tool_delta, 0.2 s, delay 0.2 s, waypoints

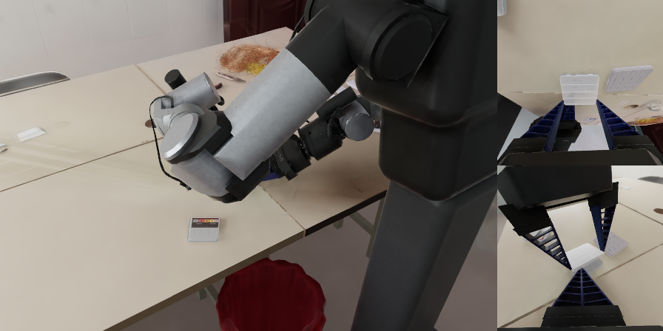R 13 706 835, -85 50 -15, -17 1 99, 0. L -12 684 840, 35 89 28, -62 1 78, 67. Camera 727, 0 62 78, 100 -1 0

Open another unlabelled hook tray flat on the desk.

R498500502500500498500 L501500500500500500498
